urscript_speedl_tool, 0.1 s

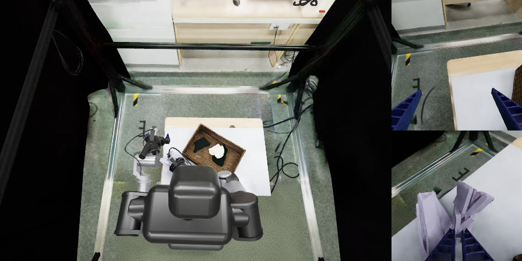R -195 1395 229, -57 64 51, 68 1 74, 10. L -254 1197 376, 12 60 79, 99 1 -15, 103. Camera 1432, -1 95 31, 100 1 0

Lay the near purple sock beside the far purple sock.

speedl(in_tool([-0.003, -0.002, -0.001, -0.02, 0.02, -0.05]), a=5) # right
rq_move(170) # right
speedl(in_tool([0.000, 0.000, 0.000, 0.00, 0.00, 0.00]), a=5) # left
rq_move(0) # left
